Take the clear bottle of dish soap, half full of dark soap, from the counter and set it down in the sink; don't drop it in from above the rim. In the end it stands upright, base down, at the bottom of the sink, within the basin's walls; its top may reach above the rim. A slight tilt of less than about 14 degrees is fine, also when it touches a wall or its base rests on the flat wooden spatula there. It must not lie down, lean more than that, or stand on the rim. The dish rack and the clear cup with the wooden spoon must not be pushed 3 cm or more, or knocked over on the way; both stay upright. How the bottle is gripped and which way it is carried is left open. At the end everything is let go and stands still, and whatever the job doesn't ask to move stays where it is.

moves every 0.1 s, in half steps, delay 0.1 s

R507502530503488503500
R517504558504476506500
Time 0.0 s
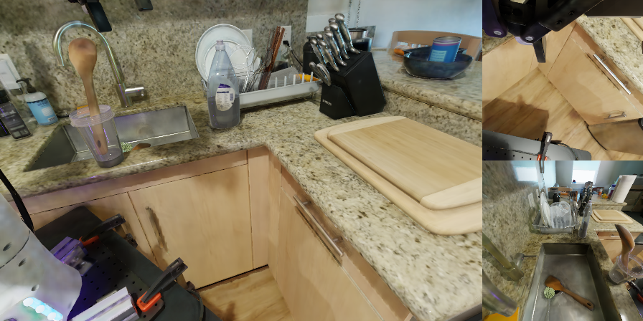C533 R460506347520597487412524541088e373457262

R518504562506476506500
R523504577508470509500
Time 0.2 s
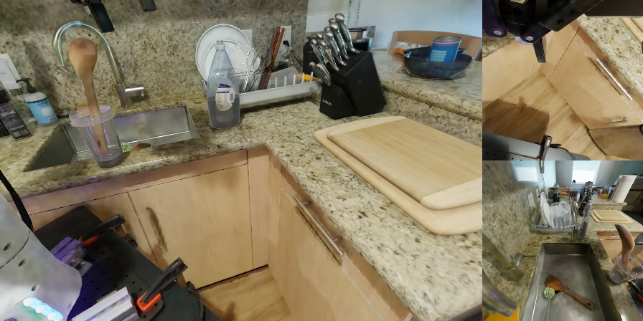C533 R460507350521597488410524537088e375456263

R528502589509466511500
R527500591509466511500
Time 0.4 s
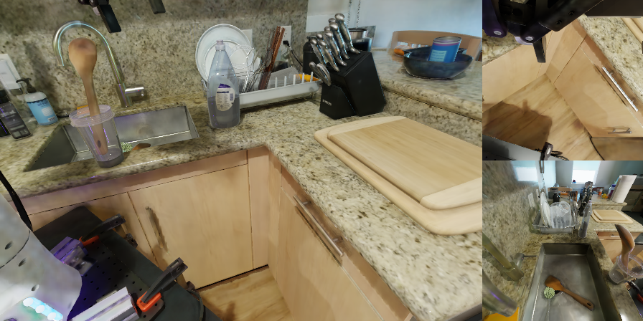C533 R462507355520598491407522531088e378453264

R530500596510464514500
R531500600510462514500
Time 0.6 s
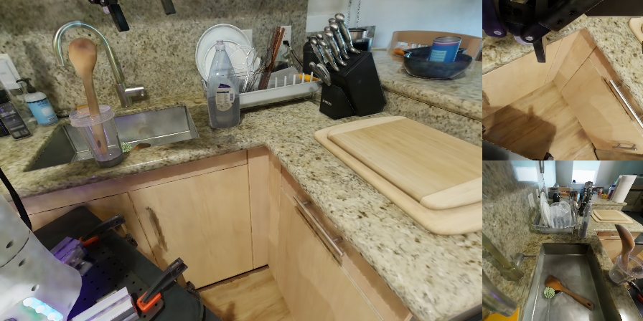C533 R463508361519598495405519523088e382451266

R530500596508464513500
R531500598509462511500
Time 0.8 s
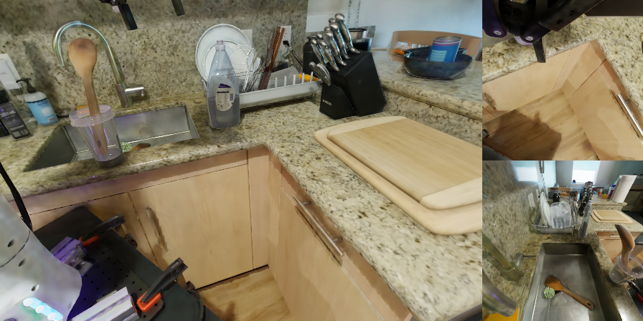C533 R465508367516599498402516515088e387448269

R531500600509460511500
R530500596511462512500
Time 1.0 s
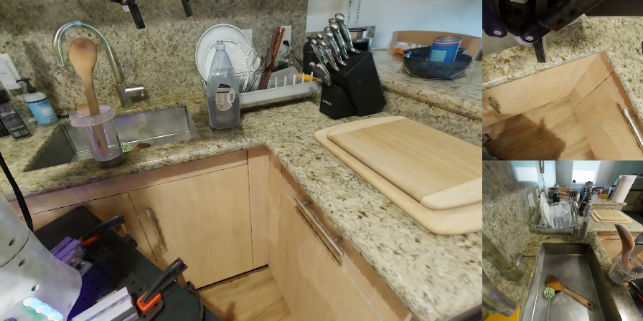C533 R467508374514599501401514506088e391445273

R531500598511462512500
R532500601511462512500
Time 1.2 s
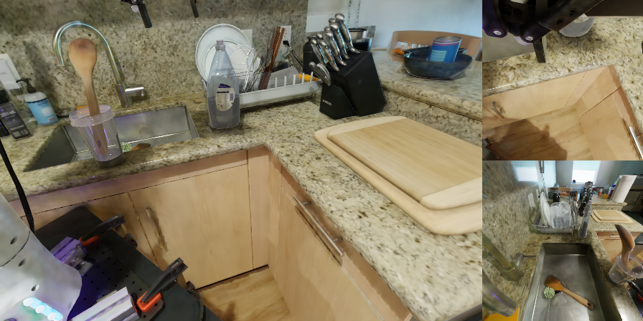C533 R469509380511599504401511497088e395443277

R532500597509464511500
R533500599510462509500
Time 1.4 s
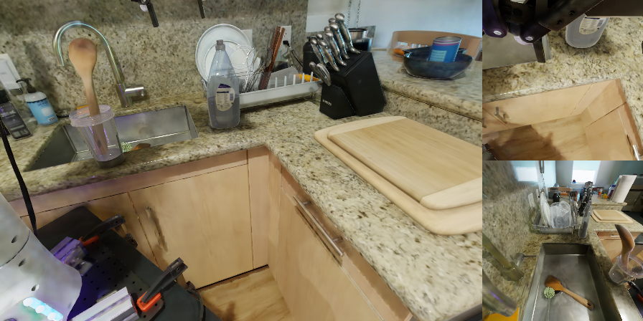C533 R471509386508599507401508489088e399441281

R534500603511462510500
R533500599511464510500
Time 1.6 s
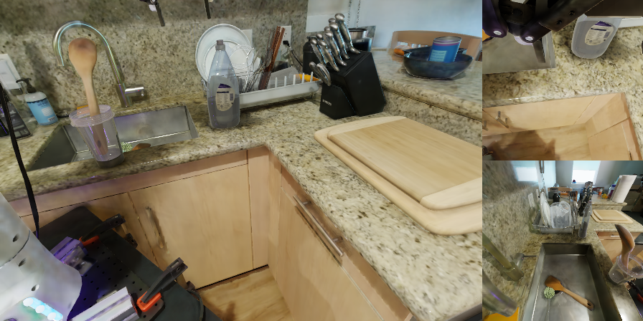C533 R472510393504599510402506480088e402440286

R535500600510462509500
R536500602510462509500
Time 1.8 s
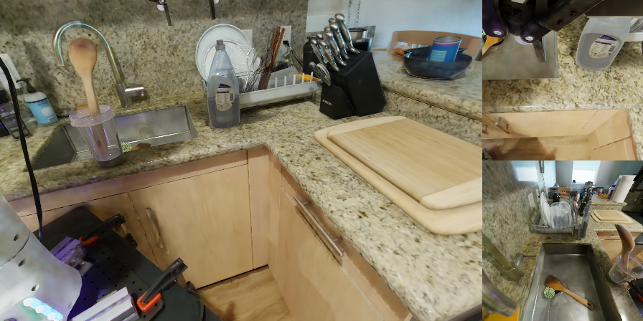C533 R474510399501599512404504471088e406439292

R535498600510464509500
R536498602510462509500
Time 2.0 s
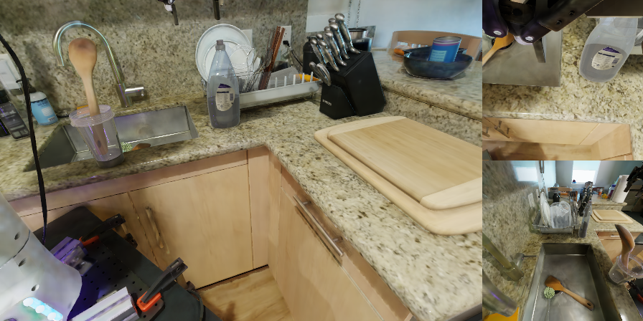C533 R476510406497599514407502463088e409438298

R538500605511460510500
R534500597510462509500
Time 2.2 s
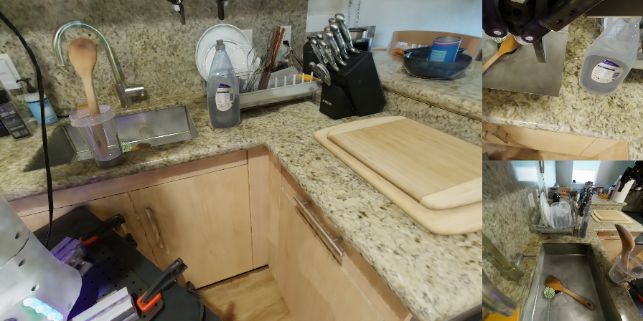C533 R478511413493598516411501455088e412438304

R534500597508462509500
R532498597508460509500
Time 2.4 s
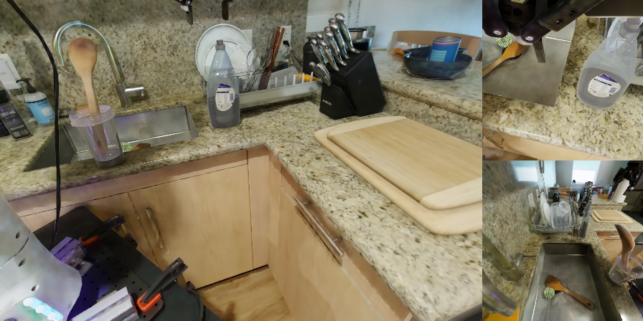C533 R480511419490598518415501447088e414439311

R529496591508462509500
R531496592508462509500
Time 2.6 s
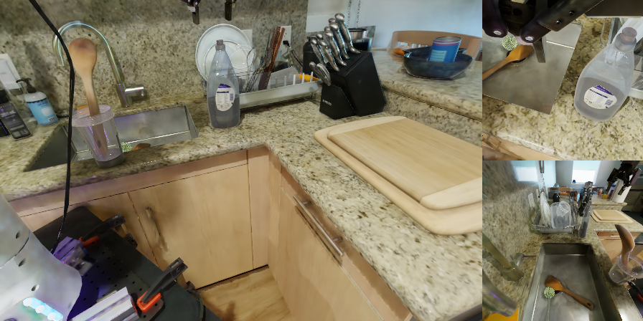C533 R482512426486597519420501440088e416440318

R530498588506464508500
R531498579506466508500
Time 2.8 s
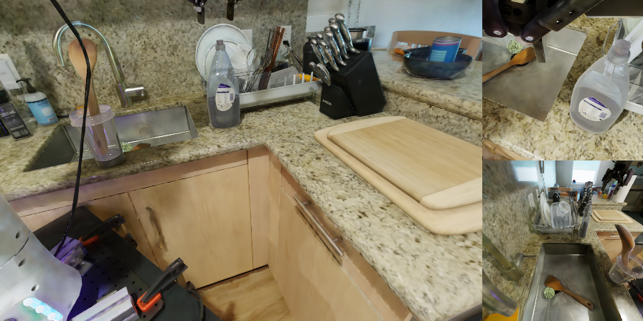C533 R483512432482596520426500433088e419442325

R529498566506472508500
R526496555504476508500
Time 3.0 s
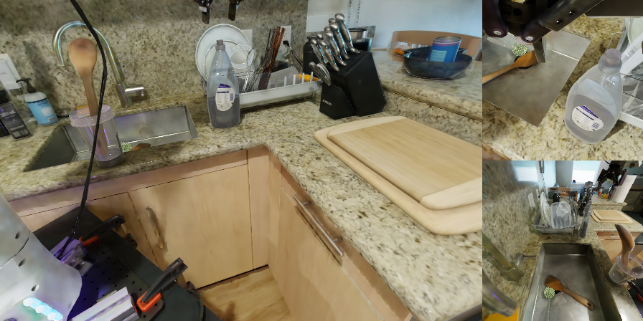C533 R484512438479596520431500428088e421445332

R521494545504480506500
R517492539504482506500
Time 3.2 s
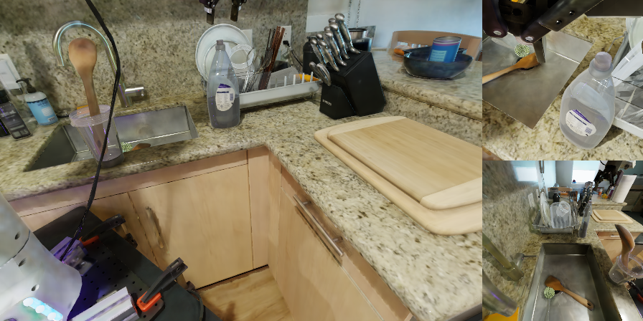C533 R486513442477595519435500424088e423447337

R512490533504484506500
R510490528504486506500
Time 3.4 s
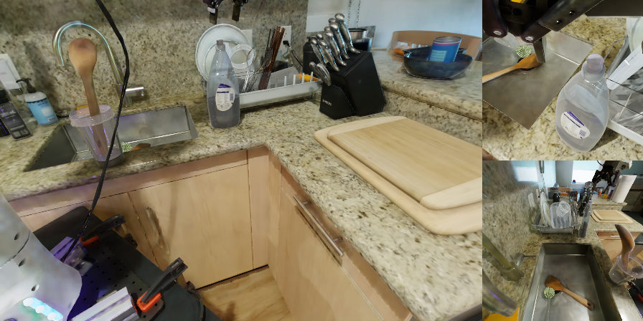C533 R487513444476595519437500422088e425449340

R509492524504488506500
R507492523504488506500
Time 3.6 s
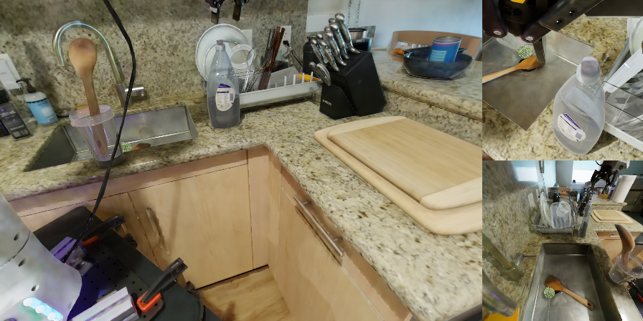C533 R488513446475595519439500420088e426451342

R505494523503488505500
R505494516503490503500
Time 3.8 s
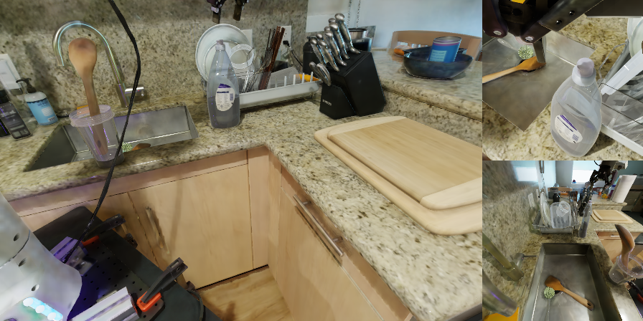C533 R488513447474595519441500419088e427452344

R503494511503492503500
R500492506503494503500
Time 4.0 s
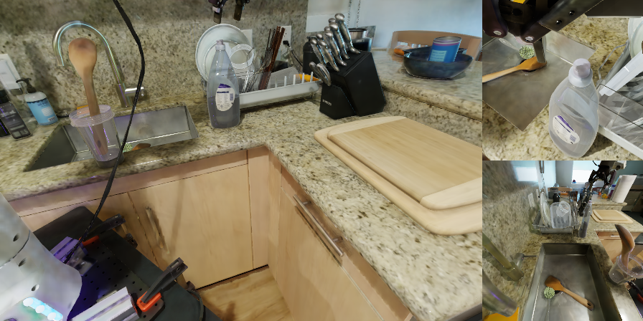C533 R489513449474595518443500418088e428454346

R499490504503496505500
R497490501503496505500
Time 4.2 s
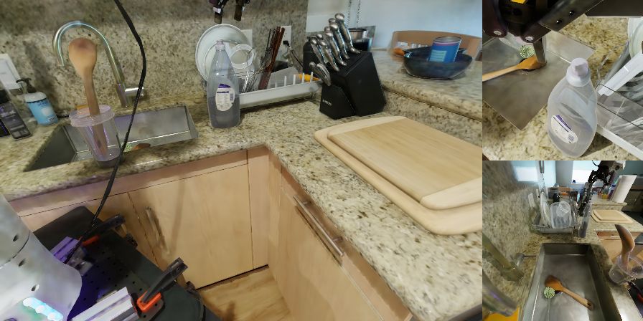C533 R489513449474595518443500418088e429454346

R497492501503496505500
R500494500
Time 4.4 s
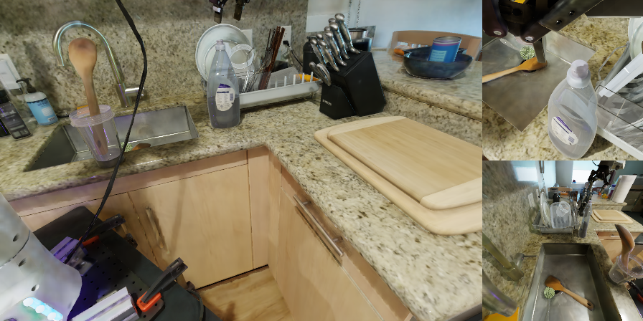C533 R489513449473594518443500418088e429454346

hold
hold
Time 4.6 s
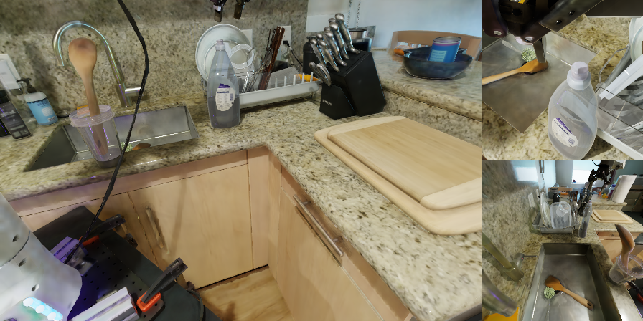C533 R489512449472594519444500417088e430454346

hold
hold
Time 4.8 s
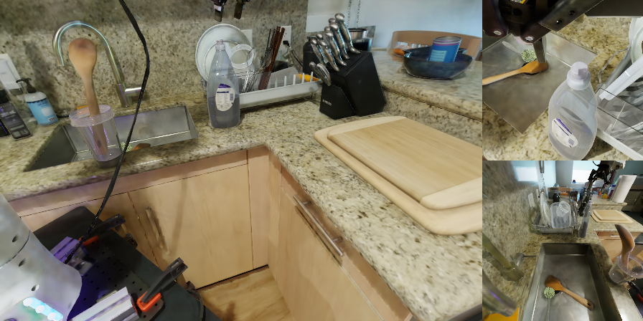C533 R489512449471594519444499417088e430454346

hold
hold
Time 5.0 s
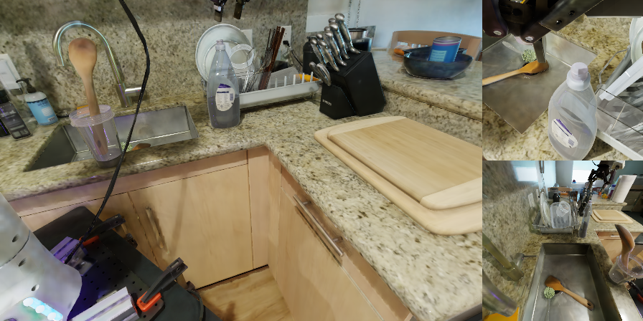C533 R489512449471594519444499417088e430455346

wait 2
R486526504
R475548507
R470558507
R472566510
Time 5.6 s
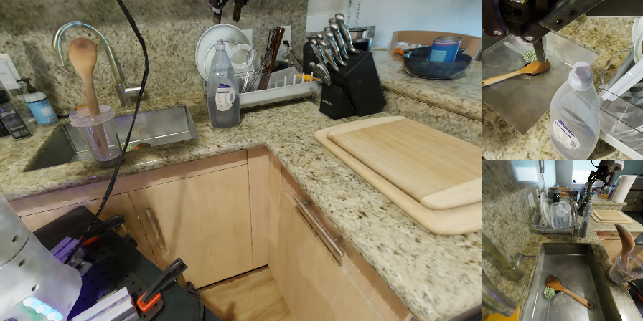C533 R487515450470594518445498417088e430455347

R477560507
R480550504
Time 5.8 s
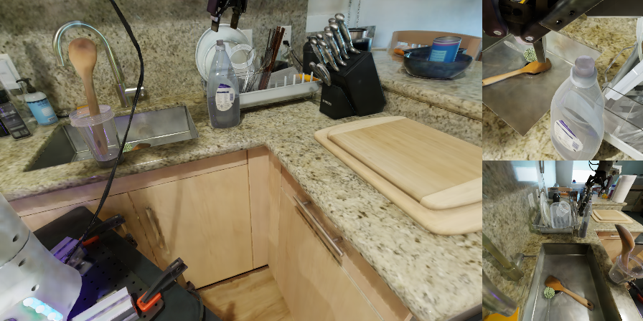C533 R485519451470594517445497417088e429455347

R485542501504502495500
R485534499504502495500
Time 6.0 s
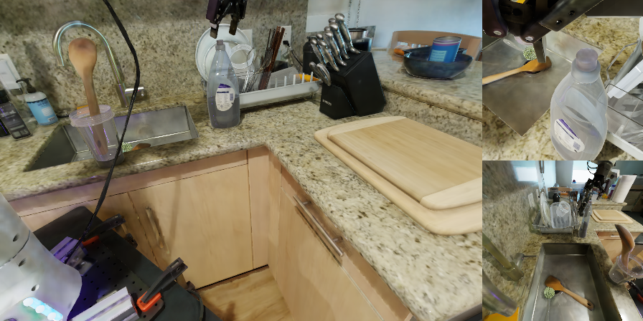C533 R484523451470594517445497417088e428455347

R488522498504502495500
R489518496
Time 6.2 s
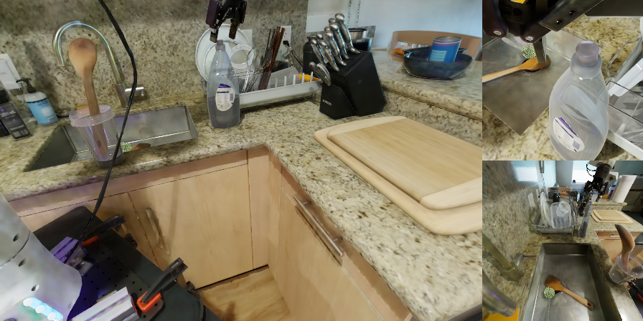C533 R484525452470594517445497417088e428455347

R489516496
R489518496
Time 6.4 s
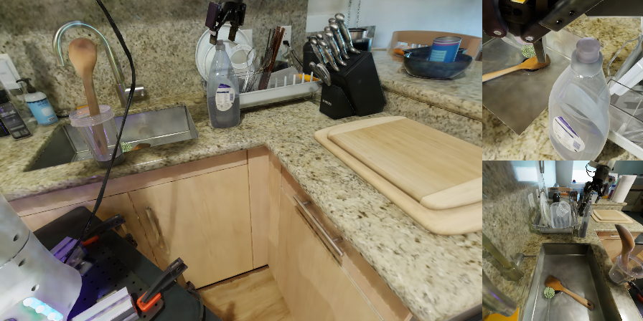C533 R483527452470594517444497417088e428455348

R489520496
R489516496
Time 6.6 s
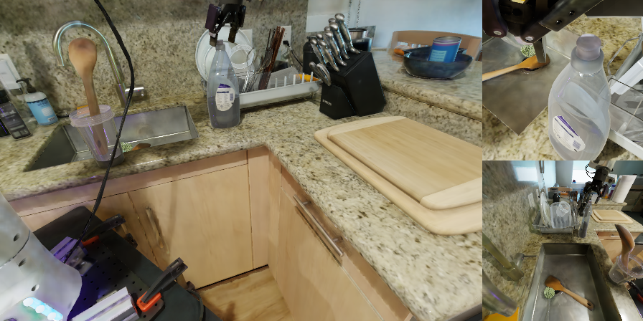C533 R483528452470594517444498417088e428455348

R489510494
R491506495
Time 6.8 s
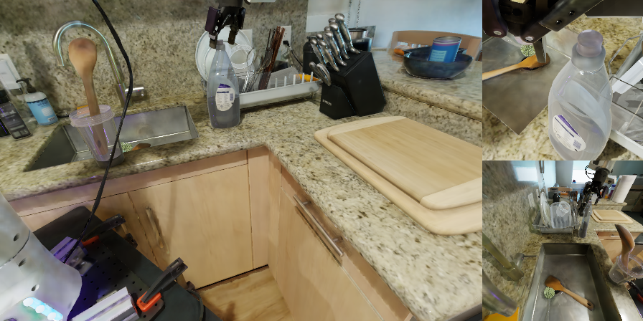C533 R483529453470594517444497417088e428455348

R493502496
R494502494
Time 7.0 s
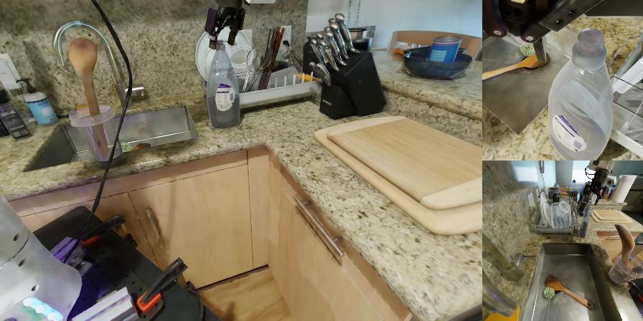C533 R482530453470594517444497417088e428455348

R494500494
R492502491
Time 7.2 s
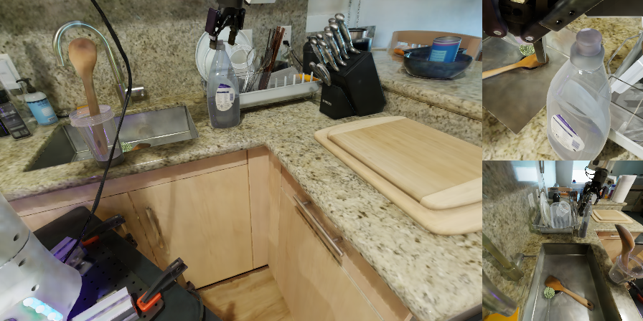C533 R483529453471594518444499417088e427454347

R491502489
R495504488
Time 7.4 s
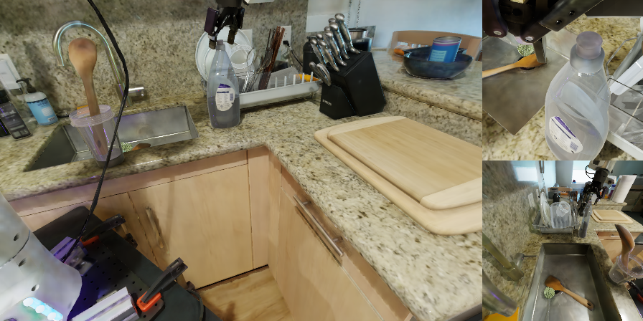C533 R482529453472594519444500417088e427454347

R499504491
R504504495
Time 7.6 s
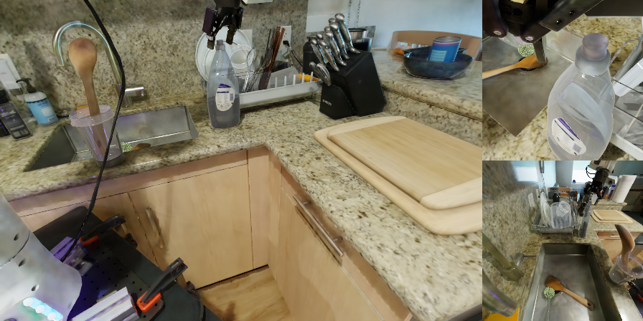C533 R481529452471594520444500417088e426453345

R505504497
R506502500
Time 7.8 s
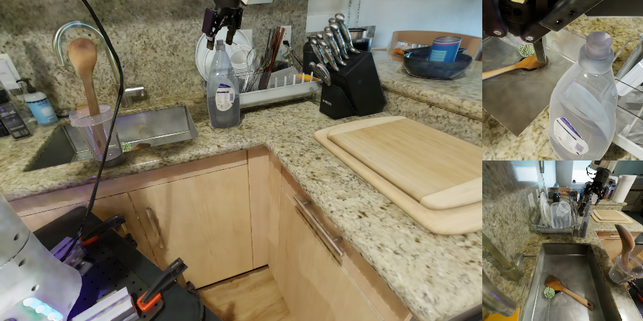C533 R481529452471594520444500417088e426452345

R506502502
R503500503
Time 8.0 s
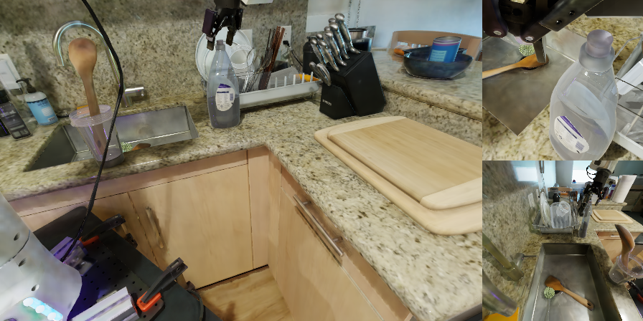C533 R481530452472594519444500417088e426452345

R503500503
R503500503
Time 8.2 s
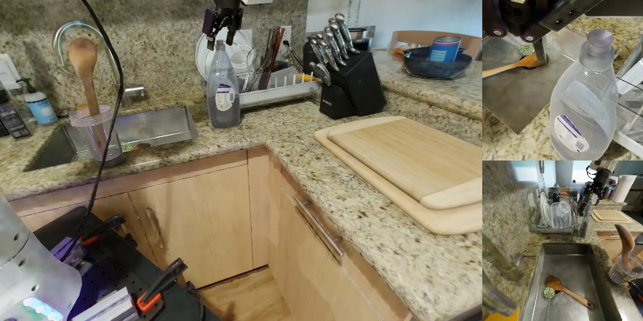C533 R481530451472594519444500417088e426452345

R503500503
R503500503
R503500503
R503500503
R503500503500500500460
R503500503500500500460
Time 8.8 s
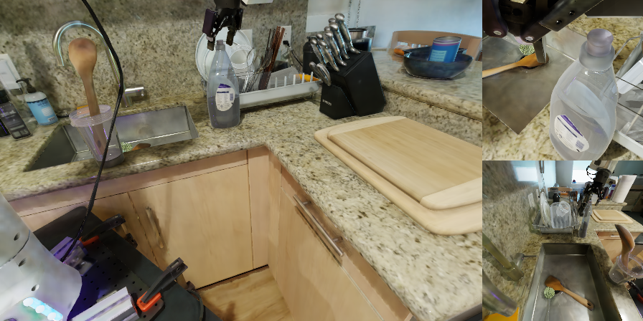C533 R481530451472594519444500417087e426452345

R503500505500500500460
R501502503500500500460
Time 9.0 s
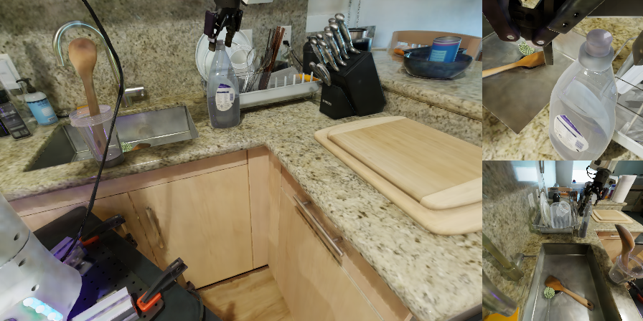C533 R481529452472594519444500417070e426452345

R501502503499500502460
R501504503499500502460
